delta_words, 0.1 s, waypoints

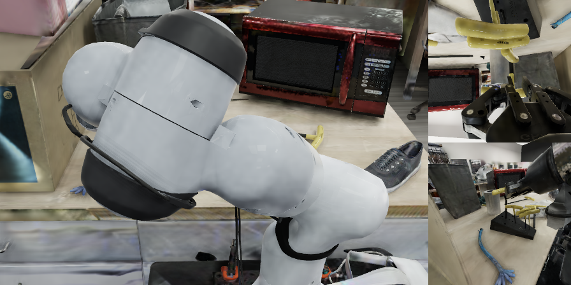R -165 525 977, 16 49 86, -97 -6 22, 24. Camera 687, 0 53 85, 100 0 0

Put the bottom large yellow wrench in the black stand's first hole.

R right 30 up 1 near 33 tipnear 7 cw 2 tipleft 10 close 1
